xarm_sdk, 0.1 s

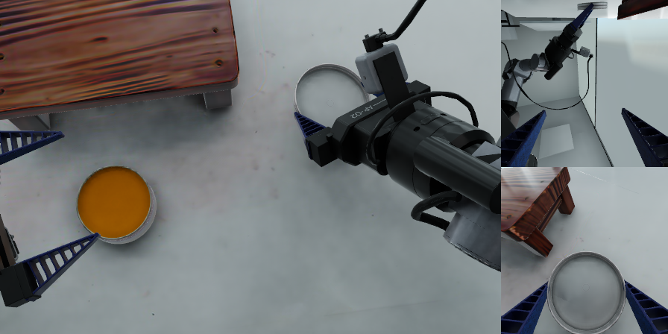R 436 -106 60, 66 42 -63, 39 -90 -19, 97. L 323 179 232, 26 -97 0, 97 26 0, 103. Camera 171 29 857, 23 -3 -97, -13 -99 0
right.set_servo_cartesian([435.7, -106.3, 59.7, -163.4, -49.2, 11.0])
right.set_gripper_position(801)
left.set_servo_cartesian([323.4, 179.3, 232.0, 100.4, 89.7, 25.5])
left.set_gripper_position(845)

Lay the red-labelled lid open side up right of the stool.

right.set_servo_cartesian([438.8, -106.4, 45.1, -170.7, -50.1, 17.0])
right.set_gripper_position(469)
left.set_servo_cartesian([322.6, 179.1, 230.6, 169.2, 89.7, 94.3])
left.set_gripper_position(850)
